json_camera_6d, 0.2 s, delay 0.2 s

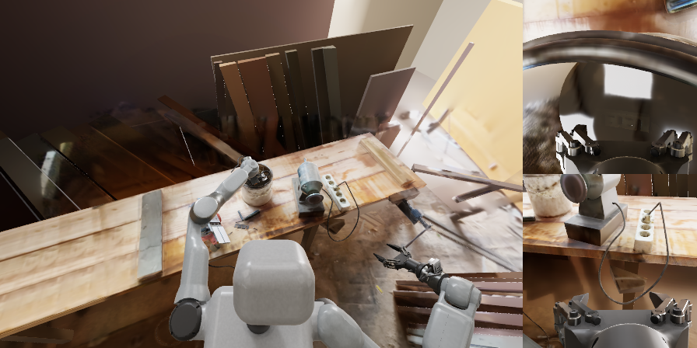R 561 353 1002, -39 -15 91, 87 -39 31, 89. L -17 72 1366, 18 37 91, -91 40 2, 88. Camera 1144, -2 -65 -76
{"right": {"position": [0.561, 0.353, 1.002], "rotation": [-0.306, -0.908, -0.287, 0.867, -0.390, 0.309], "gripper": 0.089}, "left": {"position": [-0.017, 0.072, 1.366], "rotation": [0.361, 0.835, -0.416, -0.914, 0.405, 0.019], "gripper": 0.088}}

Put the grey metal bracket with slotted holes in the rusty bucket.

{"right": {"position": [0.561, 0.353, 1.002], "rotation": [-0.306, -0.908, -0.287, 0.867, -0.390, 0.309], "gripper": 0.089}, "left": {"position": [-0.023, 0.015, 1.292], "rotation": [0.371, 0.845, -0.385, -0.905, 0.422, 0.054], "gripper": 0.089}}
